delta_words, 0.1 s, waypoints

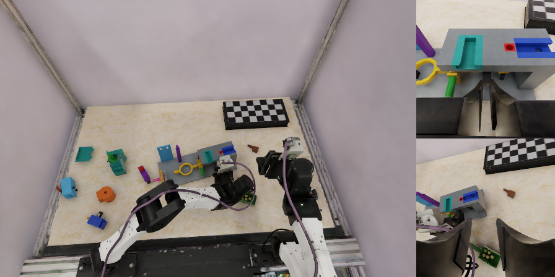R 201 757 427, -25 29 92, 94 30 16, 43. L 35 922 485, -30 15 94, 95 -1 30, 12. Camera 983, 0 83 56, 100 0 0

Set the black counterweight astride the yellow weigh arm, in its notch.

R up 1 ccw 1 open 1 L left 1 down 4 away 3 tipnear 1 close 12
